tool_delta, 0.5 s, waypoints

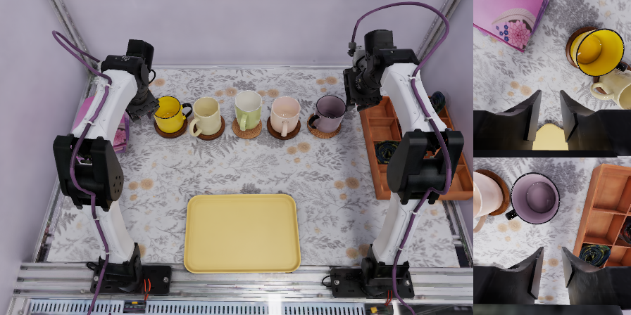R 312 787 628, -6 90 43, 99 1 11, 29. L -276 786 599, -29 90 33, 77 2 63, 29. Camera 954, -2 86 51, 100 2 0

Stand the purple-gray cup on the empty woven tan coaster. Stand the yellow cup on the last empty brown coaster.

R481500487499502500499 L488487488499501500501
